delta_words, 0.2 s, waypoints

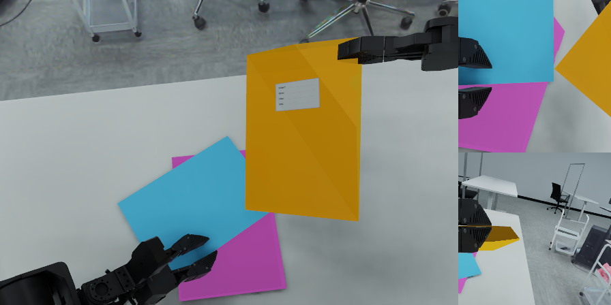R 205 487 400, -92 35 19, 38 90 22, 1. L -49 744 95, 62 66 42, 56 1 -83, 27. Camera 770, 0 92 39, 100 0 0

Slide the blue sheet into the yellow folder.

R left 73 down 12 near 7 tipnear 1 cw 1 tipleft 1 close 1 L right 0 tipaway 0 open 1
